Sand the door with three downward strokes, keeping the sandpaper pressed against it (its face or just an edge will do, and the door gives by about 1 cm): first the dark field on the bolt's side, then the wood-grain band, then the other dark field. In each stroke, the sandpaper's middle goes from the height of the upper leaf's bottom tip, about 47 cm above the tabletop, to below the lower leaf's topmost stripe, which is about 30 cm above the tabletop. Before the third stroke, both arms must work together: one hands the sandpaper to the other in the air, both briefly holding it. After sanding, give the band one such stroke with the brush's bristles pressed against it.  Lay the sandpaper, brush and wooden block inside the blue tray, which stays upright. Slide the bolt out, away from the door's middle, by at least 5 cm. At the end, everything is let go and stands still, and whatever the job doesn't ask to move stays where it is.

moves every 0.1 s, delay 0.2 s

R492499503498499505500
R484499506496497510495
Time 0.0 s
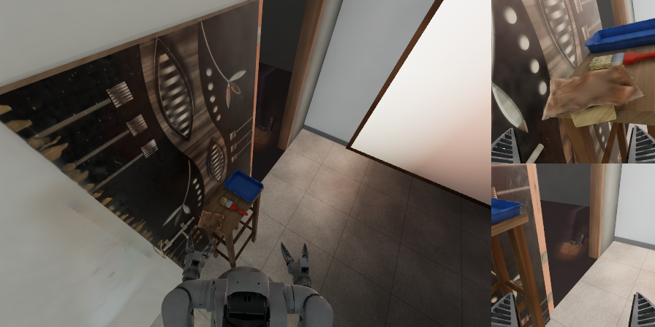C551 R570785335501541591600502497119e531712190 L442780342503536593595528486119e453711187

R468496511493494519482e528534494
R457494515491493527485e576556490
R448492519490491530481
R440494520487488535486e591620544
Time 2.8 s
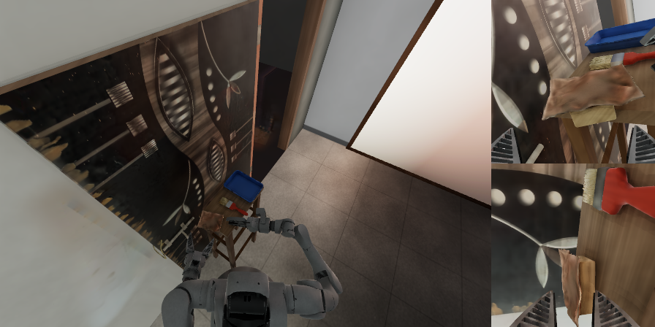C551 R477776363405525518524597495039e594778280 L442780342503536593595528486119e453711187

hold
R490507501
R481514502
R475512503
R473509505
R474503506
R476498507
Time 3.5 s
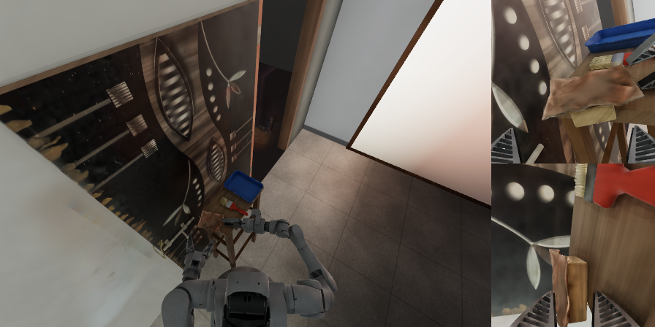C551 R469782364405526518525597496039e589780281 L442780342503536593595528486119e453711187

R486498505499501501495
R496500504499501500495
R501503502500500499492
R501503501500500499494
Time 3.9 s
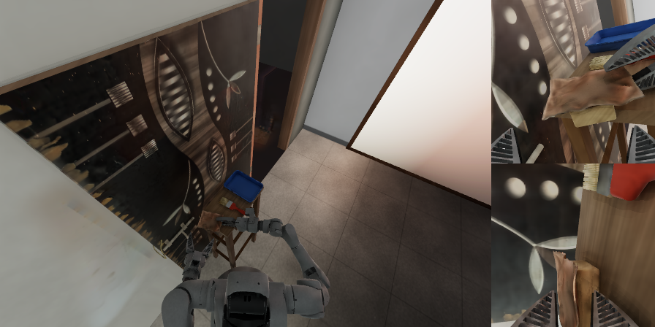C551 R461781365404524518523597495035e583782284 L442780342503536593595528486119e453711187

R501502500500500499492
R500502500500500499492
R500502500500500499492
R500501500500500500492
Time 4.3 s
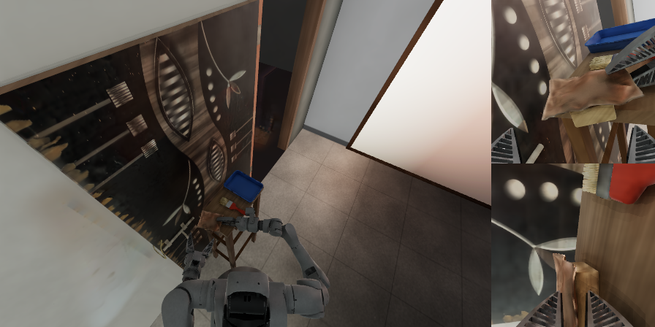C551 R461781366405524518524597495022e583782284 L442780342503536593595528486119e453711187

R501500500500500500493
R500500500500500500495
R500500500500500500495
R500500500500500500495
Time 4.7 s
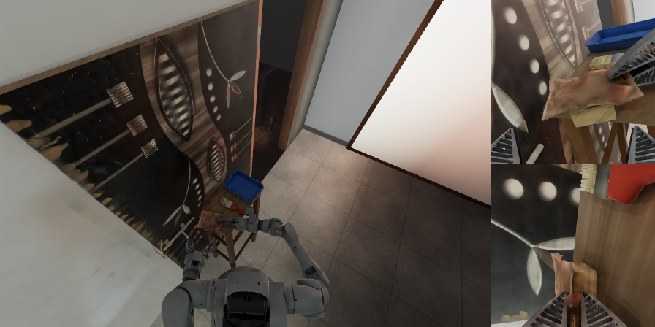C551 R461782366405524518524597495010e583782284 L442780342503536593595528486119e453711187

R500500500500500500495
R500484500500500500506
R500468500
R496450503501502503500
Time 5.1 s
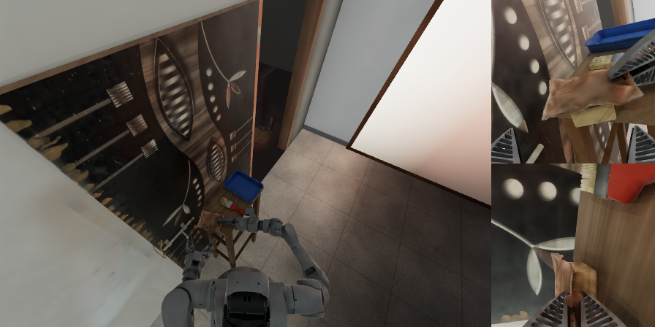C551 R461780365405525517524597495010e583782285 L442780342503536593595528486119e453711187

R493441506502504505500
R487433505504506509500
R483429506505507511500
R481430505504507512500e480503505
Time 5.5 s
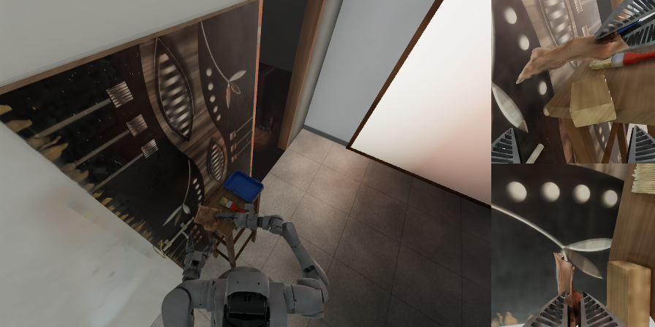C551 R458757367404518523518598497010e580782287 L442780342503536593595528486119e453711187

R481430506504507512500e478502507
R482426506505507512500
R482423505505506513500
R482425504504506513500
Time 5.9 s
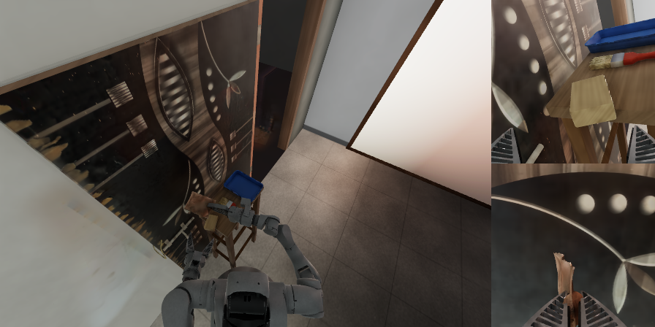C551 R451730370406502533503600503010e570783289 L442780342503536593595528486119e453711187

R482427505504507513500
R482426505505507512500
R483425504505507512500
R483424504504507513500
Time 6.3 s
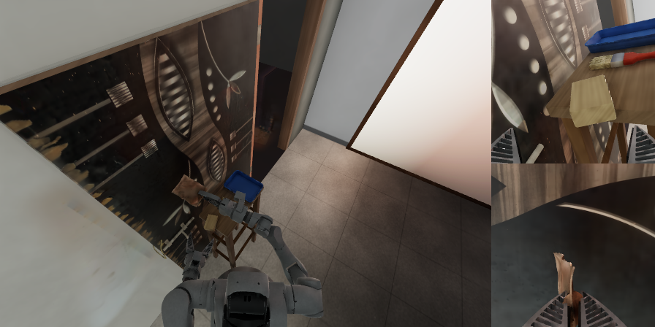C551 R444706372410486541489599509010e557782293 L442780342503536593595528486119e453711187

R483425504504506513500
R482426505505506513500
R482428505505506513500
R477452509503504509500
